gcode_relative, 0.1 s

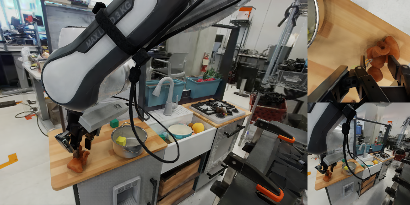R 689 349 54, 7 4 -100, -36 93 1, 40. Camera 294 455 395, 65 -65 -40, -67 -73 10

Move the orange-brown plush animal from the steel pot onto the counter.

G91 G1 X-0.4 Y0.2 Z17.3 A0.1 B-0.1 C-0.1 S57.1
